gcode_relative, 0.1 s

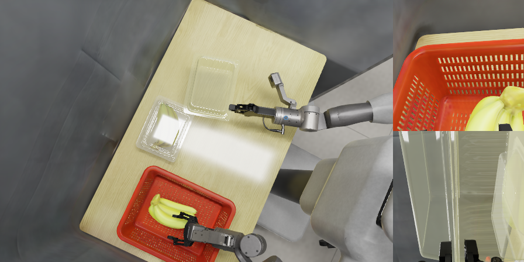R 370 -101 181, 95 33 -2, -2 0 -100, 11. L 358 321 170, 85 31 -43, 26 -95 -17, 57. Camera 390 119 1104, 5 -11 -99, -89 -46 1

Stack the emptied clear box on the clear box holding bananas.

T1 G91 G1 X6.3 Y13.1 Z0.8 A-0.1 B-0.3 C1.5 S0.0
T2 G91 G1 X0.0 Y0.0 Z0.0 A0.0 B0.0 C0.0 S58.1
